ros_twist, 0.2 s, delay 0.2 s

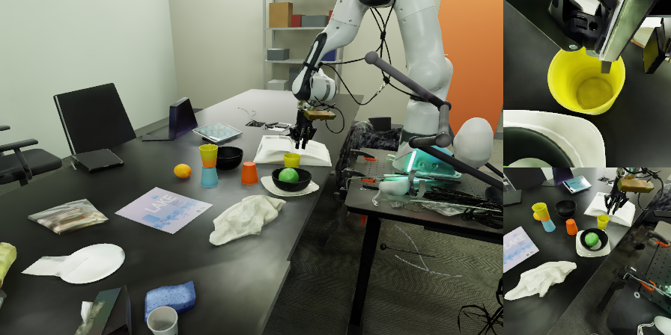R 462 -131 123, 8 11 -99, -65 -75 -14, 28. Camera 98 1264 614, 37 -85 -38, -92 -39 -1

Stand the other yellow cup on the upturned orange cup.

twist: {linear: {x: 0.000, y: -0.002, z: 0.001}, angular: {x: 0.00, y: 0.00, z: 0.00}}
gripper: {position: 0.028}
